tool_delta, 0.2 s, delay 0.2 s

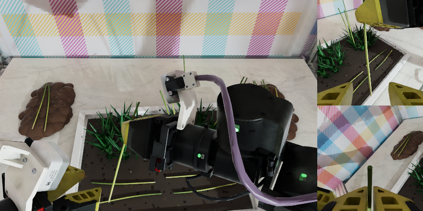R -45 311 242, -88 18 44, 46 58 67, 3. L -103 340 162, 65 39 65, 73 -9 -67, 38. Camera 585, 0 73 68, 100 0 0

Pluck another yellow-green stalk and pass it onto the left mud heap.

R499502499499499500497 L505502498499500500502
